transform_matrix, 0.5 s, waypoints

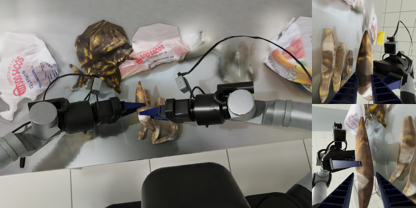R 322 32 123, 19 91 -36, -4 -36 -93, 49. L 351 42 120, 19 -92 -34, 5 -34 94, 26. Camera 142 23 934, 25 -3 -97, -12 -99 0
right matrix: 0.981 -0.040 0.192 0.322 -0.194 -0.357 0.914 0.032 0.032 -0.933 -0.358 0.123; gripper: 0.049
left matrix: 0.979 0.054 0.195 0.351 0.201 -0.340 -0.919 0.042 0.017 0.939 -0.344 0.120; gripper: 0.026

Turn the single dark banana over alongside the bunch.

right matrix: 0.980 -0.040 0.193 0.323 -0.194 -0.358 0.914 0.038 0.032 -0.933 -0.358 0.120; gripper: 0.046
left matrix: 0.979 0.053 0.194 0.351 0.201 -0.339 -0.919 0.043 0.017 0.939 -0.343 0.120; gripper: 0.023
